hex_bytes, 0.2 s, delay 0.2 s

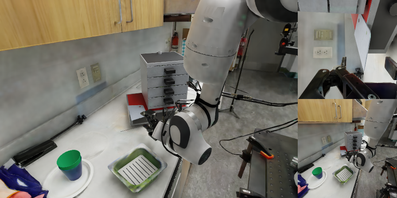R -37 440 619, -60 12 79, 10 99 -7, 69. Camera 545, -1 47 88, 100 3 0

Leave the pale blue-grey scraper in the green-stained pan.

8028097FA80C80180939E
